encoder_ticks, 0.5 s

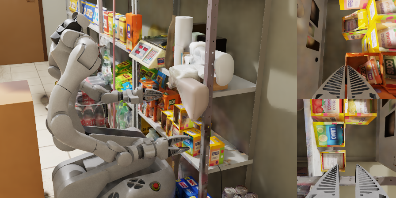R joints -113 -16 0 -102 -75 -3 -31, 438 -291 126, 100 2 0, 1 -1 100, 49. L joints 98 51 21 -112 51 16 27, 523 217 201, 96 -26 1, 1 0 -100, 2. Camera -303 -1646 915, 35 87 -34, 93 -37 0
763,1869,2048,889,1197,2019,1693,49,3161,2629,2291,773,2627,2236,2355,2

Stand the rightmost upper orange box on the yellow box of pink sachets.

763,1869,2048,889,1197,2019,1693,50,3178,2646,2268,736,2618,2243,2335,1
